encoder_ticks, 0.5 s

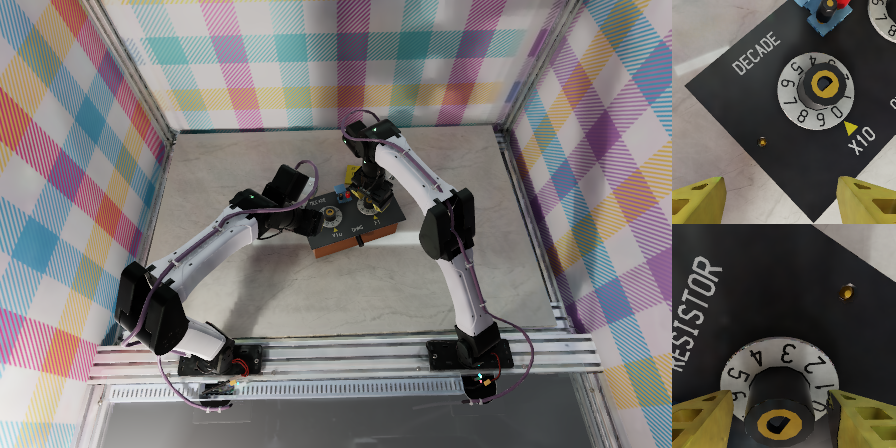R joints 31 133 132 -89 0 72, 384 -78 122, -1 -1 -100, -67 -75 1, 49. L joints -35 84 70 -44 -1 -12, 303 92 169, 42 -29 -86, -42 -90 10, 55. Camera -162 21 959, 49 -1 -87, -2 -100 -1
2398,3565,3551,1036,2053,2873,49,1645,3001,2840,1542,2041,1914,55

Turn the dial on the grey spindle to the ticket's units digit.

2406,3555,3525,1055,2052,2872,40,1645,3001,2840,1542,2041,1914,56
